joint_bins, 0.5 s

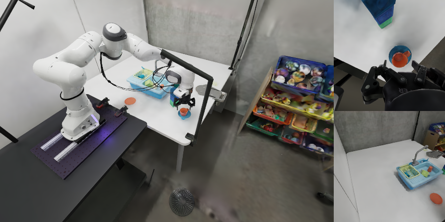R joints 9 77 -64 -99 79 116 67, 447 -446 95, -1 1 -100, 49 -87 -1, 87. Camera -265 -733 848, 60 36 -71, 51 -86 -1

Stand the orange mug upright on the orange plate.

126 132 132 131 131 131 128 255
